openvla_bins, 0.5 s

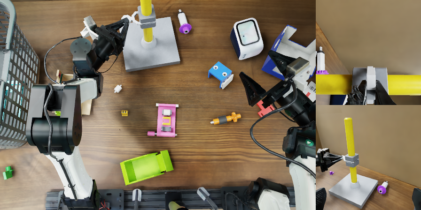R 247 -96 651, -60 -76 25, 80 -57 18, 94. L -103 -256 832, 56 -79 24, 0 -29 -96, 8. Camera 903, 0 -29 -96

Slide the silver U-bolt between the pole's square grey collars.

128 128 128 128 128 128 235 141 126 129 128 128 128 0
